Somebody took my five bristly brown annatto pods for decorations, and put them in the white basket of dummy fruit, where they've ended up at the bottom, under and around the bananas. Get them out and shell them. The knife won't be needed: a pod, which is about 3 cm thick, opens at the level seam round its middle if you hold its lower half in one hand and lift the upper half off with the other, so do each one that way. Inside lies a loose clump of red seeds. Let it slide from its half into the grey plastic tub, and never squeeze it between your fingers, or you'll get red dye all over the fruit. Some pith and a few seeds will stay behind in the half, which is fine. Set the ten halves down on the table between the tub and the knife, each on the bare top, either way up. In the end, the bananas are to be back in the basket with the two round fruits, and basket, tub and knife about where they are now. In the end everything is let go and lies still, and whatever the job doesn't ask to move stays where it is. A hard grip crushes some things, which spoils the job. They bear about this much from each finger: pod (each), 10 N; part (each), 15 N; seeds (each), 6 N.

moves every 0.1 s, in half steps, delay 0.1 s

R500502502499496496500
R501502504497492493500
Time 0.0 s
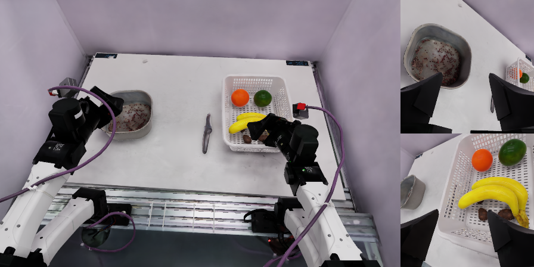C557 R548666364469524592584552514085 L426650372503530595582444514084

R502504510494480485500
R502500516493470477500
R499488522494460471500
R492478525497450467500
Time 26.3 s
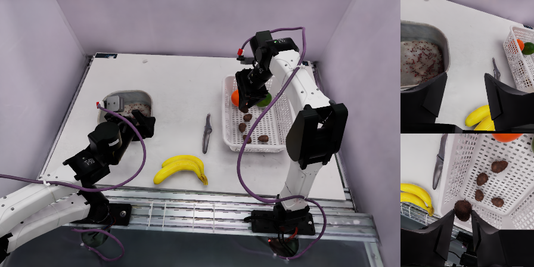C557 R534664381471594518594524525030 L453661365524518595593467483067

R450508468475546494500 L561502487529512525494
R454508471475544492500 L559502485527512522494
R450512470475544492500 L562504481529514523494
R450512470475546492500 L562500479529514523494
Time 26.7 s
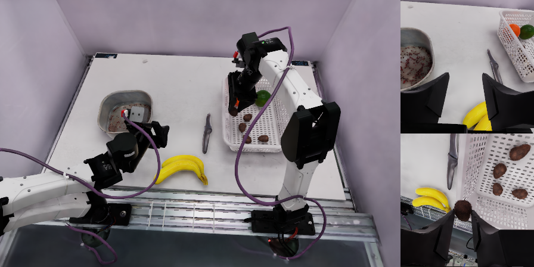C557 R524664377472595513596528504030 L466666362533513593594484469058

R456512473477542492500 L560498479527514520494
R454520471477544492500 L562500477527514520494
R454526473479546493500 L564500477529514521500
R459530476479542491500 L560502477527514520500
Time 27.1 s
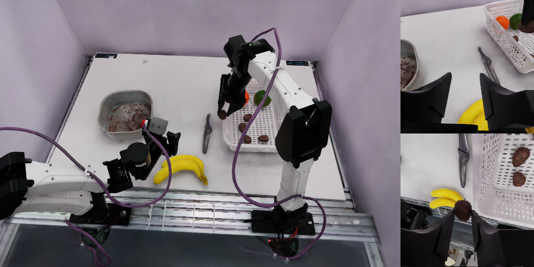C557 R515664373472596510594529485030 L477669357542508590591500458050

R457542475479544491500 L560502479525514520500
R461552478477542490500 L555494486524512516500
R465556480479540491500 L554490490523512512500
R476550486483532489500 L543482495517510507500
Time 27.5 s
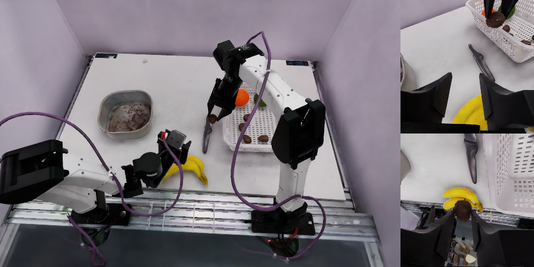C557 R508666370473596506591528468030 L485674354548507587586514451050

R481544489487528490500 L538476506514506500500
R485540492489524490500 L533476511510506498500
R487540490489522490500 L534484513509506497500
R488540488489518490500 L530492513508506499500
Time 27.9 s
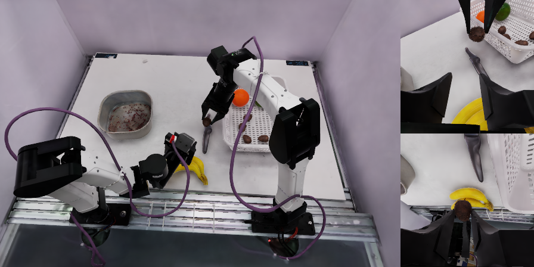C557 R504670369473596505586526455030 L490674354551504586584520449050

R490540488489516490500 L528490512508506499500
R496536489492512489500 L523486512506504499500
R502534490492510489500 L518484513505504497500
R503532490494508489500 L518484517505504497500
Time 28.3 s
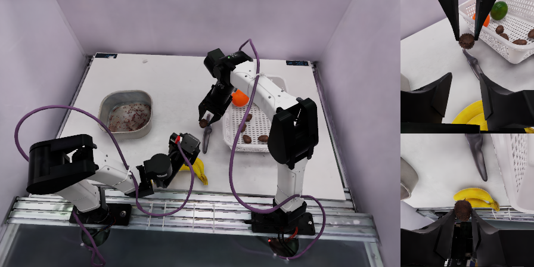C557 R502671369473596504583526451030 L492675355552504585583522449050

R504532488492506489500 L517490521
R506532489494504487500 L516492517
R506530489494504487500 L515490508
R506528489494502487500 L512486504
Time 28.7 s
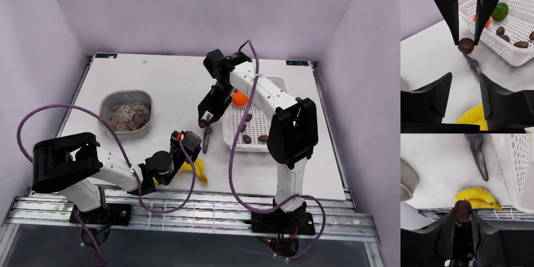C557 R501671369473596504582525448030 L493676357552504585583522449050

R508528489494502487500 L512486504
R507528491494502487500 L512486504
R507524491496502489500 L511486506
R509518491497502491500 L509488505
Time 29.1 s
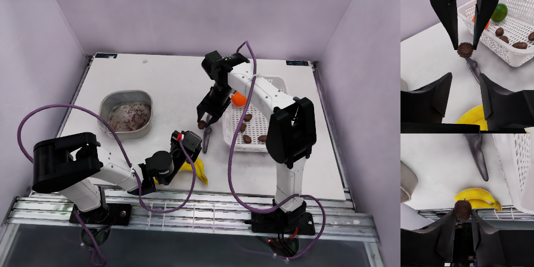C557 R501673368474597503582523448030 L494675357553503585583522448050

R511510494499502494500 L504494503
R507502497
R502494500
R500494500
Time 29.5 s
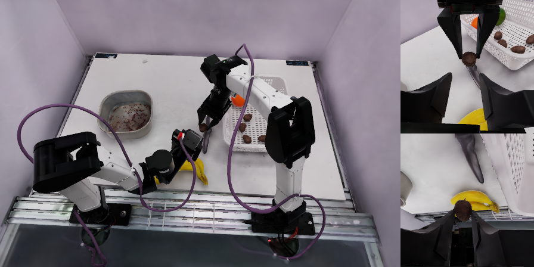C557 R502676367478598502582519447030 L495674358553502585582522448050

R500494500
R500492500
R500494500
R500494500
R500494500
R498494500
R500494500
R500494500 L503504505
R500494500 L507504509
R498494500 L517508521
R498494500 L524502528
